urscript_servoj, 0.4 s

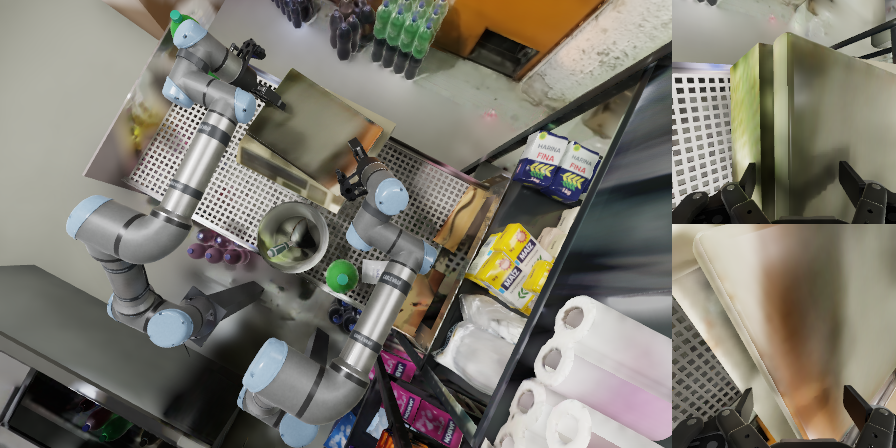R joints 96 -58 70 -127 -63 -145, 769 83 289, 33 49 -81, 30 76 58, 88. L joints 102 -51 53 -94 -127 8, 754 381 286, 15 -58 -80, 0 -81 59, 82. Camera 493 -39 1333, 6 5 -100, 58 -81 -1
servoj([1.6675, -1.0182, 1.2279, -2.2172, -1.1030, -2.5247]) # right
rq_move(0) # right
servoj([1.7777, -0.8966, 0.9326, -1.6365, -2.2158, 0.1422]) # left
rq_move(16) # left

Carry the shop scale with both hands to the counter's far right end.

servoj([1.6640, -1.0172, 1.2259, -2.2161, -1.0866, -2.5332]) # right
servoj([1.7651, -0.8948, 0.9337, -1.6446, -2.2281, 0.1339]) # left
rq_move(17) # left
